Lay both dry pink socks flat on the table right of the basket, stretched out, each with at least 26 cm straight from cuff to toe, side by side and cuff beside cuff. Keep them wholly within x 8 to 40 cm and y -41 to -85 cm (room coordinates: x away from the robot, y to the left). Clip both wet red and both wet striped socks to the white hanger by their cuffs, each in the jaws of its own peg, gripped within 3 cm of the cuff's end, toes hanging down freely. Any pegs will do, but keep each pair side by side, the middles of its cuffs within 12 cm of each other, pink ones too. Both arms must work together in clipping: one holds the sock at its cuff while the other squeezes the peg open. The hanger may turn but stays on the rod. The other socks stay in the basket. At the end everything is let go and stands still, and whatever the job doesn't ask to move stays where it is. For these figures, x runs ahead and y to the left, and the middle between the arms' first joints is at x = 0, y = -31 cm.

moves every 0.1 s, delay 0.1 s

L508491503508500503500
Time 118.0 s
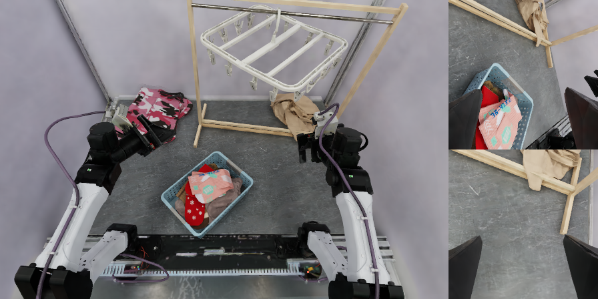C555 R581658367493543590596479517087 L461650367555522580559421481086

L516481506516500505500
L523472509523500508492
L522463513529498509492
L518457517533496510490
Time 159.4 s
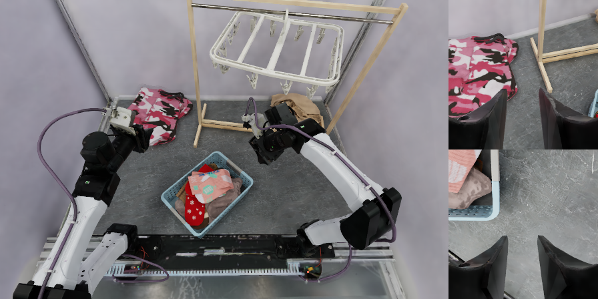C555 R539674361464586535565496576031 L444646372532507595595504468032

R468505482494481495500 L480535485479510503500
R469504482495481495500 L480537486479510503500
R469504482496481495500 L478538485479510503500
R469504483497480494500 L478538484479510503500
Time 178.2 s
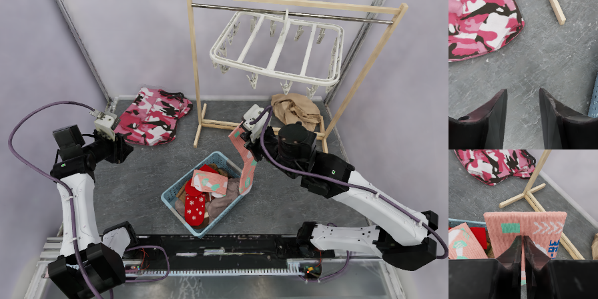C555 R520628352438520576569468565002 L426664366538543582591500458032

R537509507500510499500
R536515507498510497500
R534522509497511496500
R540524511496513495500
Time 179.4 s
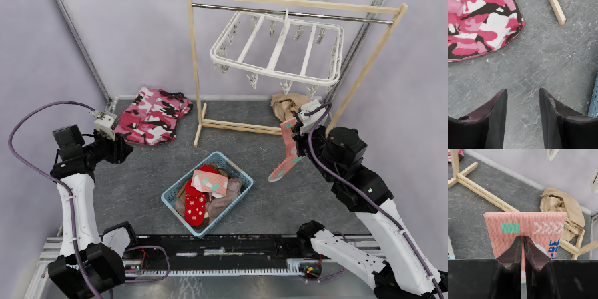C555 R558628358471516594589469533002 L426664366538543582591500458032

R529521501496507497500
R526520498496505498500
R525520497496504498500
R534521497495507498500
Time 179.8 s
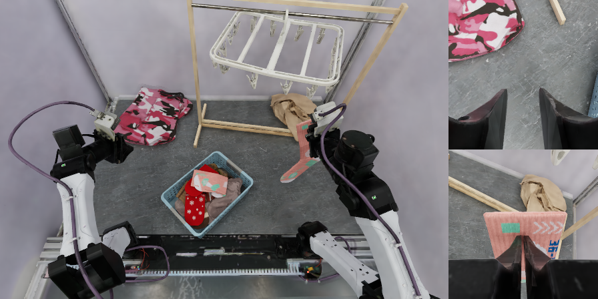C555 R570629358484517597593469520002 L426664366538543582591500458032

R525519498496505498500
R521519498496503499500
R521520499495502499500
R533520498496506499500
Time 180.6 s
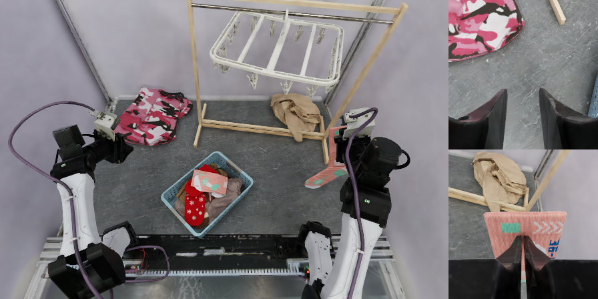C555 R595632354511518598595468495002 L426664366538543582591500458032

R527520493496499501500
R524522493495495502500
R514522497495492503500
R512522498495491504500
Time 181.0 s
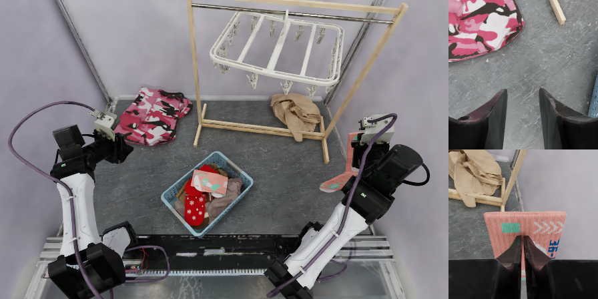C555 R609633349525519595592466483002 L426664366538543582591500458032

R505519499496488504500
R508517495497491503500
R505513496498493503500
R500510498499491503500
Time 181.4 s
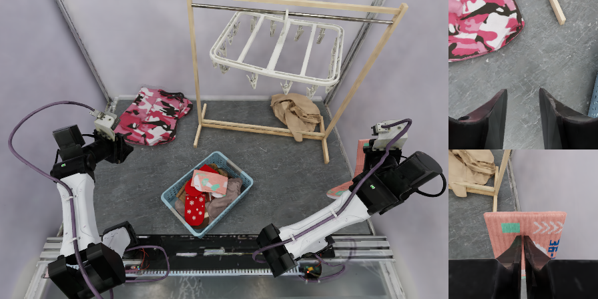C555 R615637346523523595593468485002 L426664366538543582591500458032

R497506499499491502500
R500505498499493502500
R501505498499494502500
R499506499500494503500
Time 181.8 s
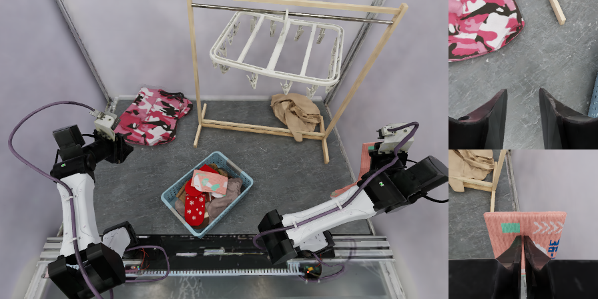C555 R617638345521524595594467488002 L426664366538543582591500458032

R498506498500495503500
R498505499500495503500
R498504499501495503500
R496504500501495503500
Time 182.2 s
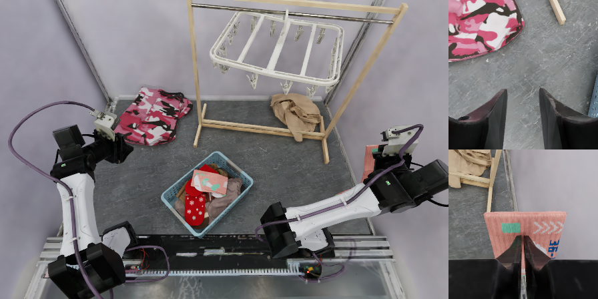C555 R620638344521525595593466488002 L426664366538543582591500458032

R494504501501495503500
R491503503501495503500
R491502503501495504500
R491502503501495504500
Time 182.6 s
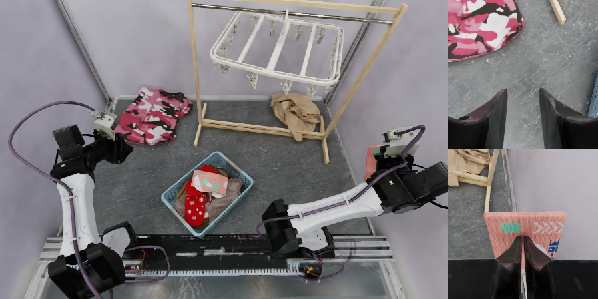C555 R621639343521525595593466488002 L426664366538543582591500458032

R492502503501495504500
R492503503501496504500
R494502502501497503500
R497501501
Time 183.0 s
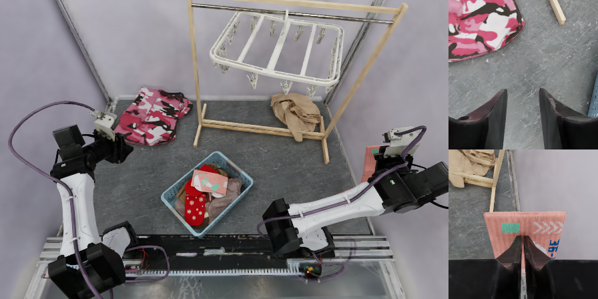C555 R619639344518525595594468491002 L426664366538543582591500458032

R498501500
hold
hold
hold
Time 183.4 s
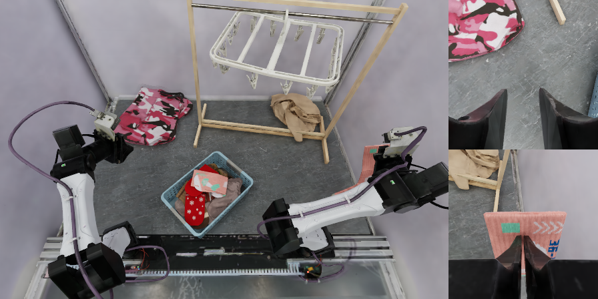C555 R618639344516524596595470492002 L426664366538543582591500458032

R499506514499497500500
R497510529498493500500
R497514541497491499500
R505514533497496500500
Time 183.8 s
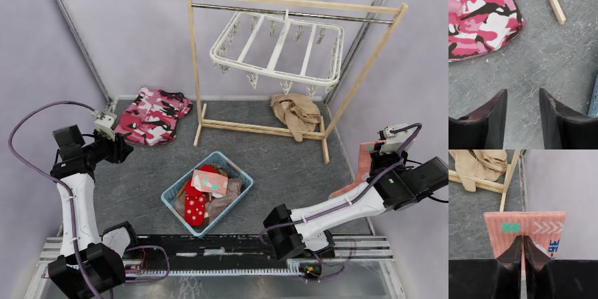C555 R615640349508525597595469500002 L426664366538543582591500458032

R512515532497499499500
R512515534497499498500
R506517542497495497500
R506513533497497498500
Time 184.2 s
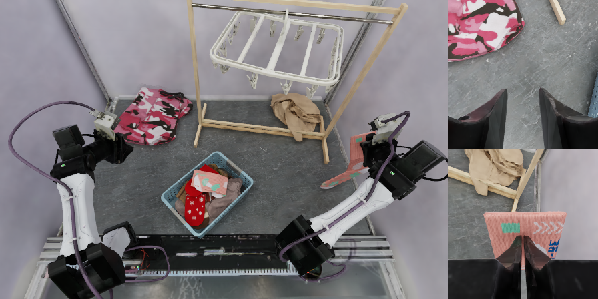C555 R613645361495529596595471514002 L426664366538543582591500458032

R502518528496495497500
R495523524494492496500
R492517519496492495500
R487521520495487493500
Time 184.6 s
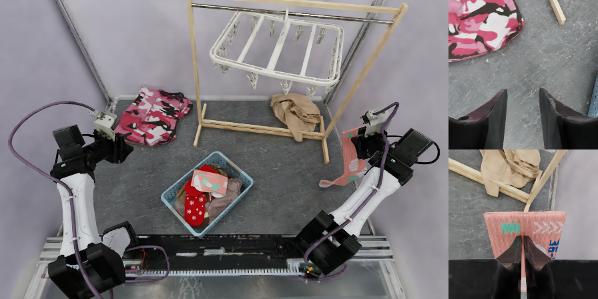C555 R611651370484535592593475526002 L426664366538543582591500458032

R485525519494485493500
R488520515495488493500
R483522516494486494500
R480521516494484493500
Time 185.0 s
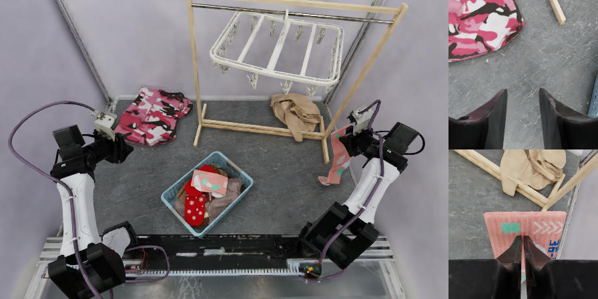C555 R607659375472541587588475540002 L426664366538543582591500458032

R483514514496486494500
R480519513495485494500
R478521510495484493500
R479515509496485493500
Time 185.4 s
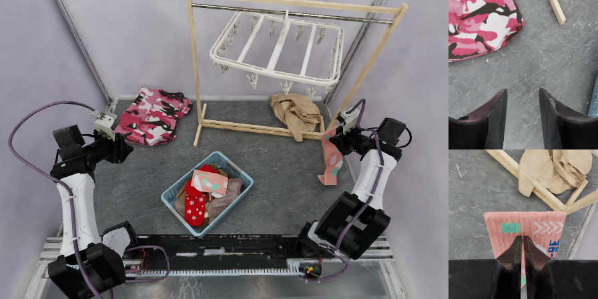C555 R601665379461547580581476554002 L426664366538543582591500458032

R475519508496484493500
R474522506495484492500
R475520505496486492500
R472525505495484492500
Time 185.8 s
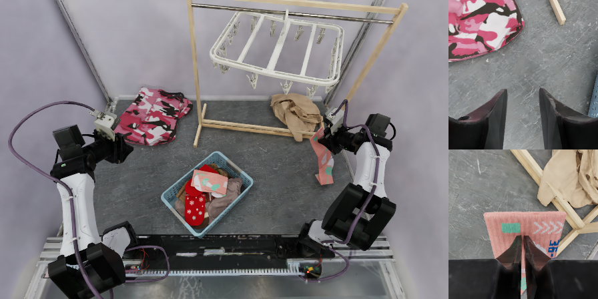C555 R591672382448552567567476570002 L426664366538543582591500458032

R473527505495484491500
R476524504495486492500
R474527504495485492500
R473527504495484491500
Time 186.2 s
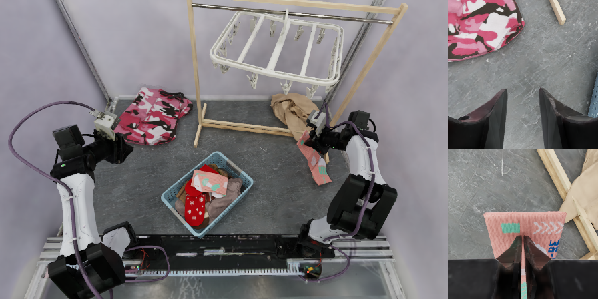C555 R583680383440558555554478581002 L426664366538543582591500458032

R477523504495485492500
R475526500495484490500
R475526497495484488500
R479522495496487489500
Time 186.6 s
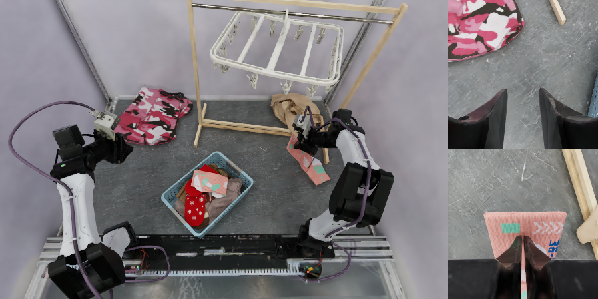C555 R574688384435564541538480590002 L426664366538543582591500458032

R477525491495485487500
R478528488495485485500
R482523489496488487500
R479527487495486486500
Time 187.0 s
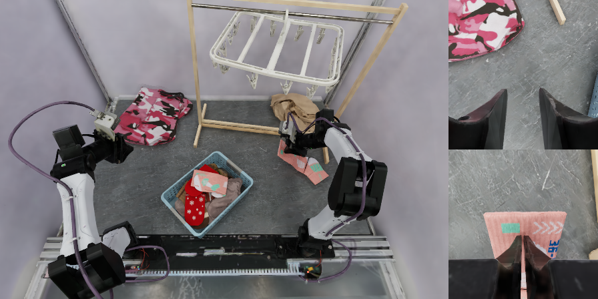C555 R565695382436572528521481596002 L426664366538543582591500458032

R480530485494486485500
R484529486494488486500
R482532482493486485500
R483532480493485483500
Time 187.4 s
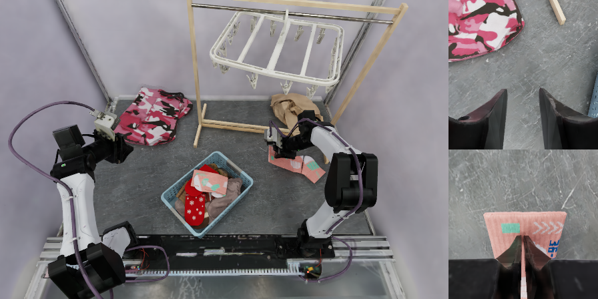C555 R558701380440578516506484599002 L426664366538543582591500458032

R488526483494489486500
R491526478494488483500
R498523475495488481500
R502518478496490483500
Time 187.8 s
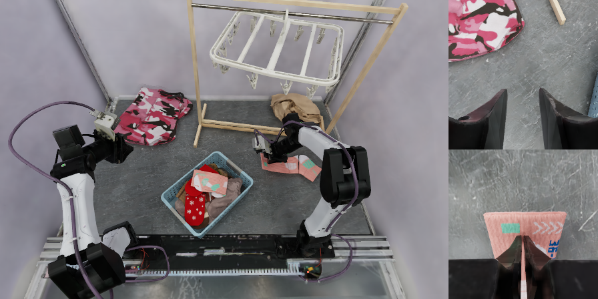C555 R552707377448585506491488599002 L426664366538543582591500458032

R503520474495489482500
R507520473495490482500
R508521471495490482500
R508518474495492485500
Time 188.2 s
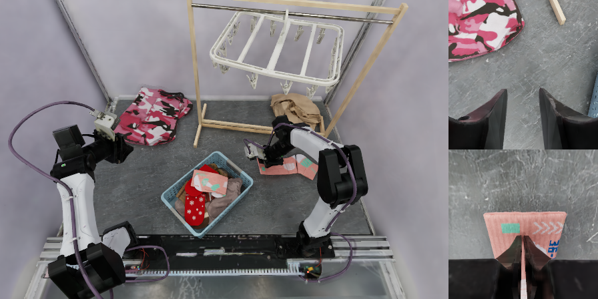C555 R550710372458591500479491597002 L426664366538543582591500458032

R510516477496494486500
R511514480496495487500
R510514479496495487500
R509513479496494487500
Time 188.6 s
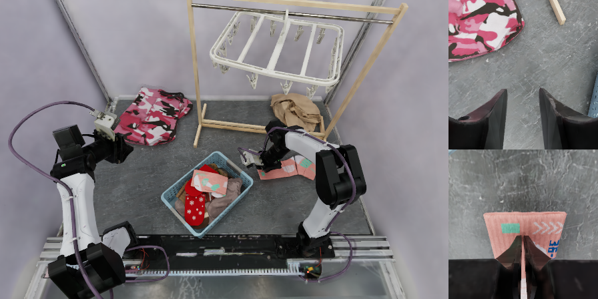C555 R550712369465594497473493596002 L426664366538543582591500458032

R509513479496494487500
R509513479495494487500
R509513480495495488500
R510511482496497490500
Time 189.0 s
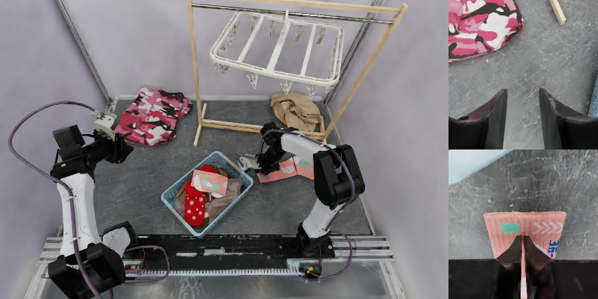C555 R549714367471596495469496595002 L426664366538543582591500458032

R511509484496498492500
R511508486496499493500
R510506488497499494500
R510506488497499494500
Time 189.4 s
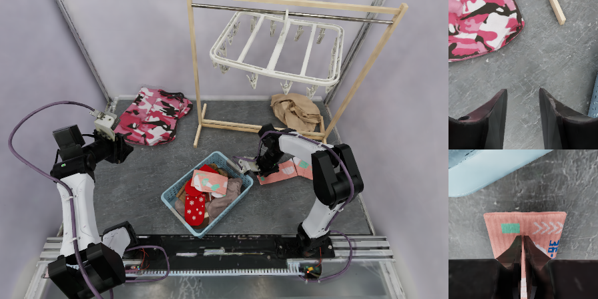C555 R549715366473596493467497594002 L426664366538543582591500458032

R510506488497499494500
R509505489497499494500
R506502492498499496500
R503500496
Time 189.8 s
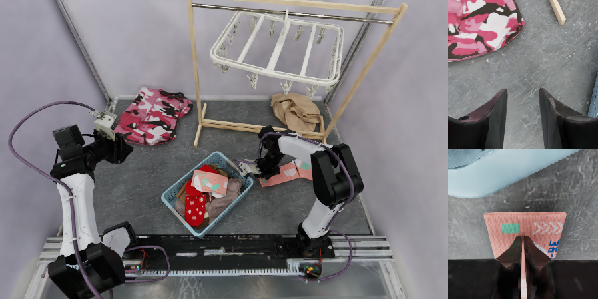C555 R552716363478597491466501594002 L426664366538543582591500458032

R501500498
hold
hold
hold
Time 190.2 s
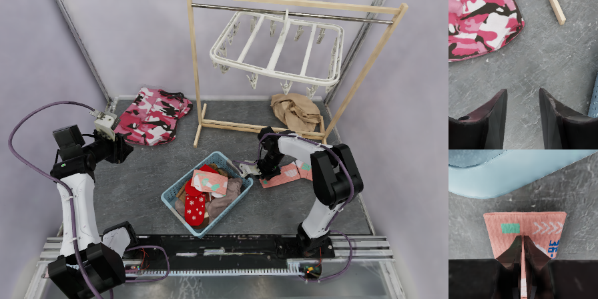C555 R552716363479597490466502594002 L426664366538543582591500458032

R499499500500500501528
R499499500500500501528
R499499500500500501522
hold
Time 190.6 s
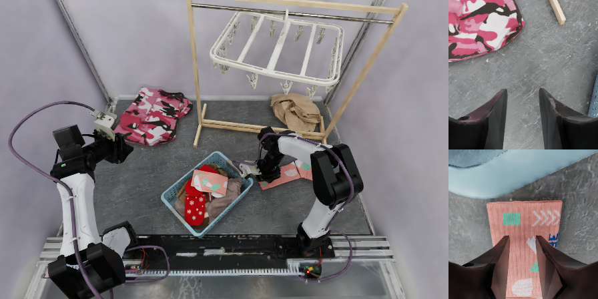C555 R552716363479597490466502594029 L426664366538543582591500458032

hold
hold
hold
R499487500
R499474500
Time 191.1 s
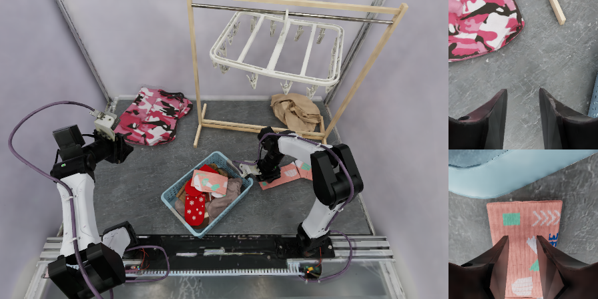C555 R552716362479597490466503594029 L426664366538543582591500458032

R489459502500501503500
R477447508501502505500
R460444510500504509500
R451447506497506511500
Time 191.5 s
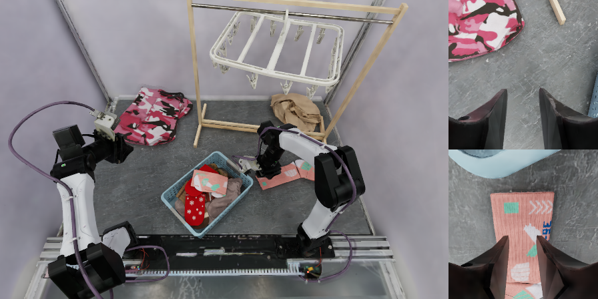C555 R549707364478597490465501594029 L426664366538543582591500458032

R450459498494508510500
R451471493493508507500
R459483491492508504500
R459489488494508502500
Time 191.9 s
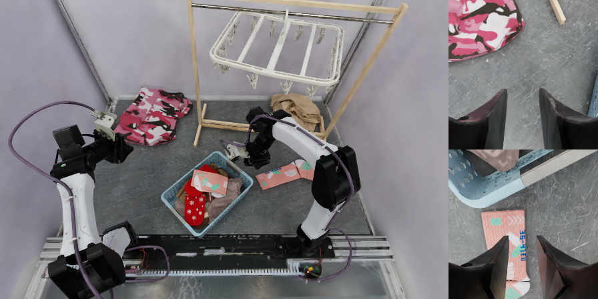C555 R533693364469595490467499594029 L426664366538543582591500458032

R457490488496508501500
R461492490498507501500
R459492491499507501495
R459493492500508500495
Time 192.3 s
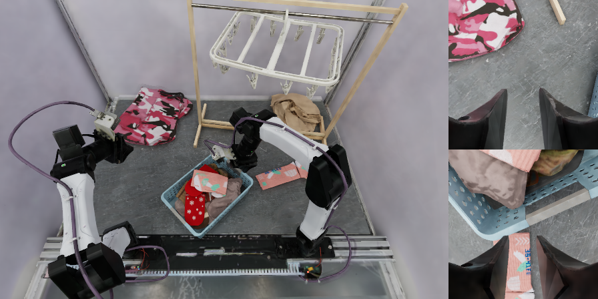C555 R522691359469594488469502595028 L426664366538543582591500458032

R463494496501508500500
R459494495501507499500
R458494495502507498500
R462494498502507499500
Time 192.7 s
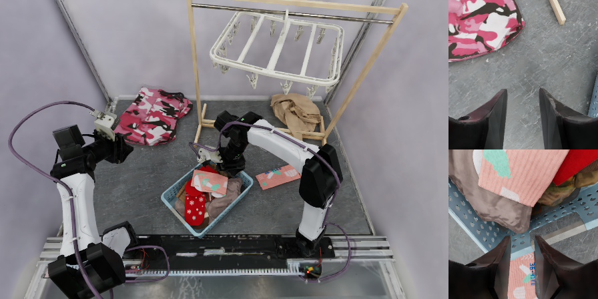C555 R511689355469594487471503596025 L426664366538543582591500458032

R461495495503507498495
R465495495502508498495
R465494497503508498500
R474497500502507499500
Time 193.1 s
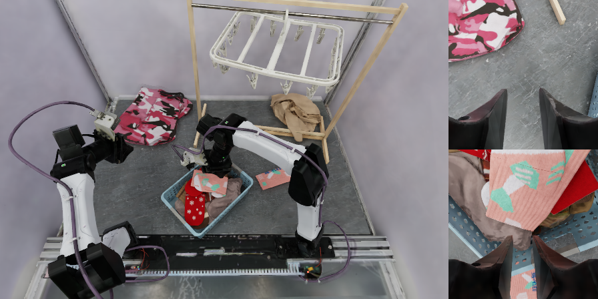C555 R500688351471595488472504596021 L426664366538543582591500458032

R479498501502506499500
R482498503502506499500
R479496503503505500500
R478497502503505500500
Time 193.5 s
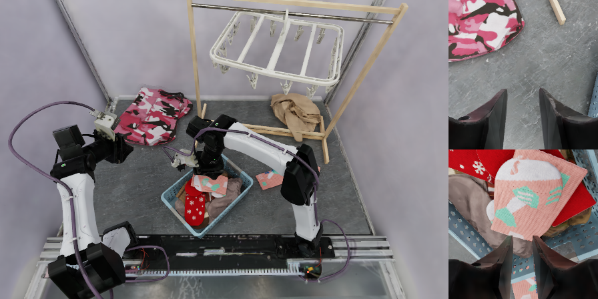C555 R495687350472595489475504597021 L426664366538543582591500458032

R482498502503504500500
R484498504502504500500
R485498505502504500500
R484498505502504500500
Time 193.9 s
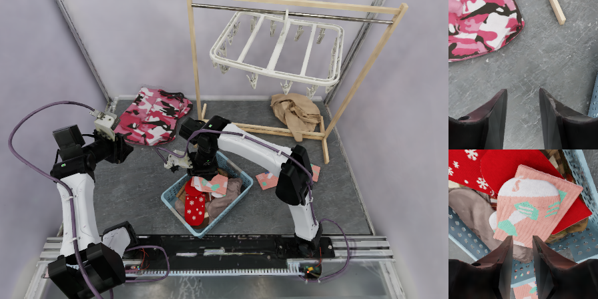C555 R492687348473596489475504597021 L426664366538543582591500458032

R484499503503504500500
R487500503503504500500
R490500505503503501500
R492499507503503501500
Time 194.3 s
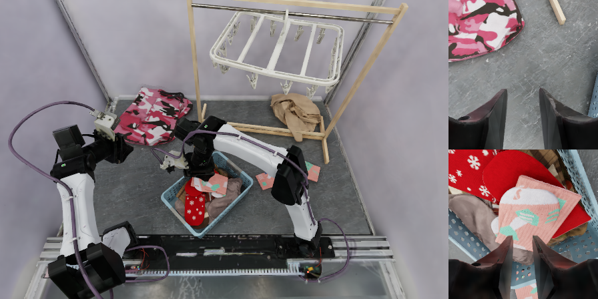C555 R490687347474596489476505597021 L426664366538543582591500458032

R492499509503503501500
R492499509503503502500
R492499509503503502500
R493500507502503502500
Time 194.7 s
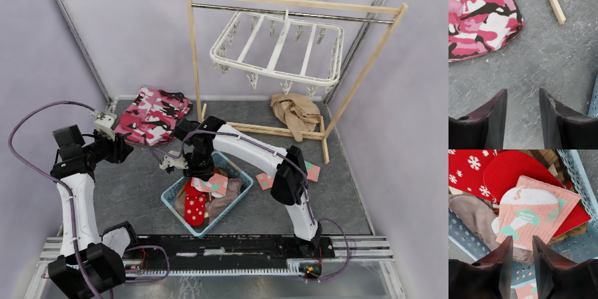C555 R489687347474596490476504597021 L426664366538543582591500458032

R493500506502502502500
R494500505
R496499504
R497499502
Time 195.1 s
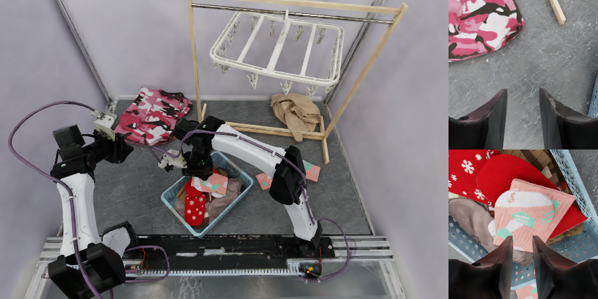C555 R488687349473596492478502598021 L426664366538543582591500458032

R499499501
hold
hold
hold
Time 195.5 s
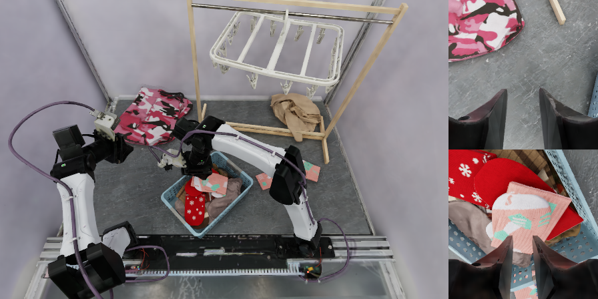C555 R487687349473596492478502598021 L426664366538543582591500458032

hold
R516500504
R530501508500498500500
R543502510500497499500
R550496512500496501500
R548490513501494504500
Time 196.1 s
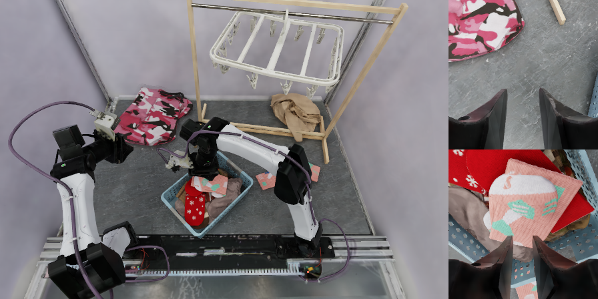C555 R498690352476597491479504598021 L426664366538543582591500458032

R547491510501493504500
R546495508500492504505
R546499507499492503505
R546500506499491502505
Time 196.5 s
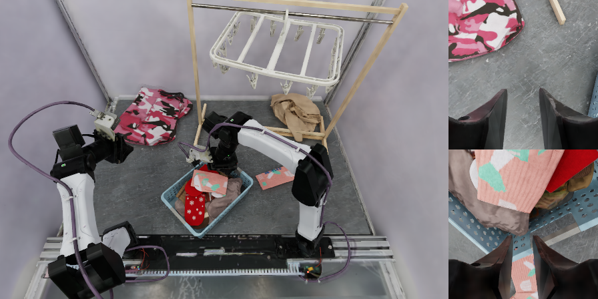C555 R512688356475596492477502597024 L426664366538543582591500458032

R546501506499491502500
R546502505499491502500
R546503503498491502500
R544510502498491501500
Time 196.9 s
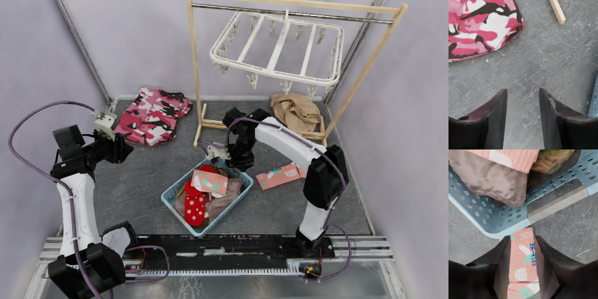C555 R526689360474596492474501597025 L426664366538543582591499458032

R543516500498490500500
R537519497498490500500
R533524498499490500500
R528525500500491500500
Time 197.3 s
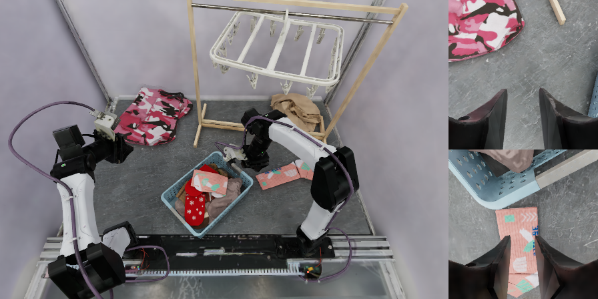C555 R539695362477597489470503595025 L426664366538543582591499458032

R525525500501492500500
R517517499501493501500
R515514499501494500500
R514511499501495500500
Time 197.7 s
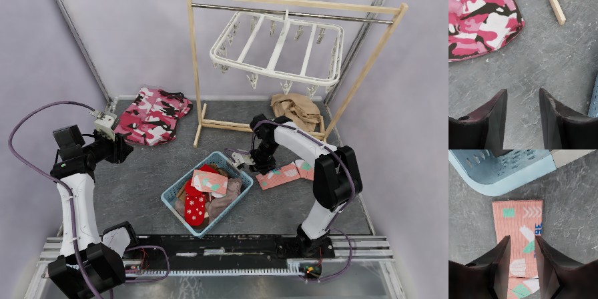C555 R544701363477597489465502594025 L426664366538543582591499458032

R515512498501496499500
R516512497500496499500
R514510496500496499500
R513509495500496499500
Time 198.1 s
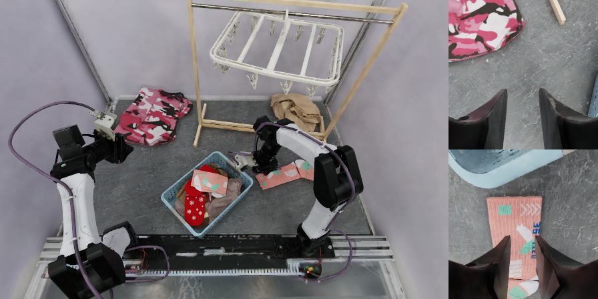C555 R547705365477597490463501593025 L426664366538543582591499458032

R512509494499497498500
R512509494499497498500
R512508494499497498500
R512507493
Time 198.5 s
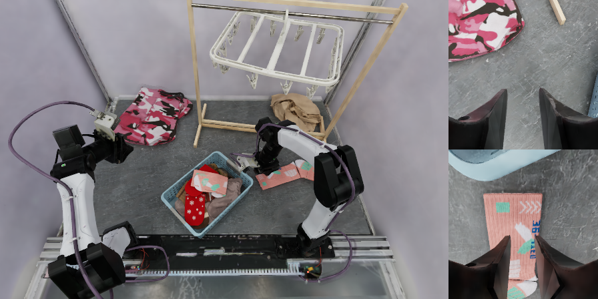C555 R549706365478597491462500592025 L426664366538543582591499458032

R510506492
R508504492
R507504491
R507504490
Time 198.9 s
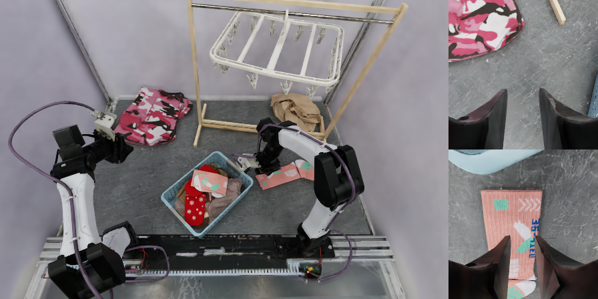C555 R549707366478597491461499592025 L426664366538543582591499458032

R507504490497499499500
R506502491
R504499495
R502498496
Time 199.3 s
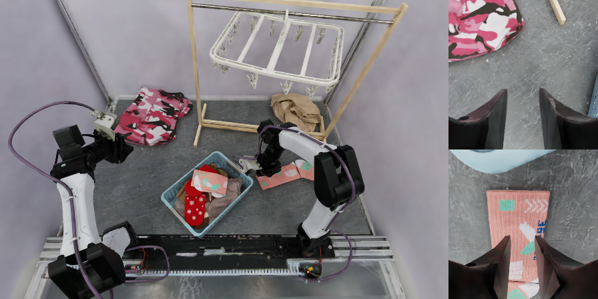C555 R551708364479597490460501592025 L426664366538543582591499458032

R501498496
R502499496
R501500496
R501501497
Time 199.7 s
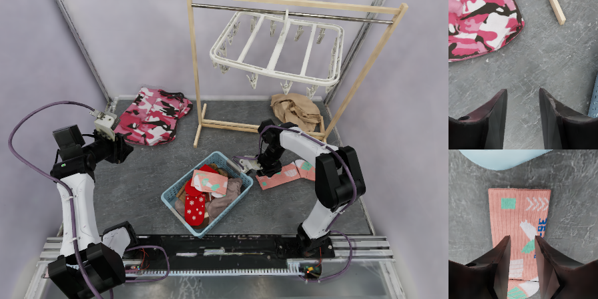C555 R551708364479597489460501592025 L426664366538543582591499458032

hold
hold
hold
hold
